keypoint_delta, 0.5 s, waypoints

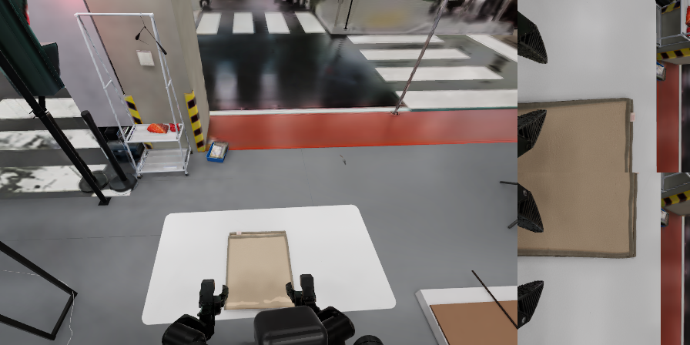R 180 1177 424, -5 68 74, 100 1 5, 58. L -190 1168 405, -3 67 74, 100 0 3, 58. Camera 1281, 0 72 69, 100 0 0

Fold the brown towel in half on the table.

R478497502514519482495518479 L509506509492521478511522479
